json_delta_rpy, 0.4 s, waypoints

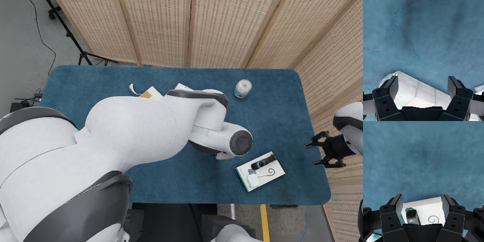R 353 -550 129, -7 23 -97, -97 -25 1, 54. L 444 -149 91, 44 8 -89, -18 98 0, 66. Camera 156 -15 858, 38 0 -92, 7 -100 2

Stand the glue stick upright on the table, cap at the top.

{"right": {"position": {"x": -1.4, "y": 2.1, "z": 1.8}, "rotation": {"roll": -0.1, "pitch": -0.2, "yaw": 0.0}}, "left": {"position": {"x": -44.5, "y": -131.1, "z": -15.5}, "rotation": {"roll": -0.9, "pitch": 4.5, "yaw": -19.6}, "grip": 0.65}}
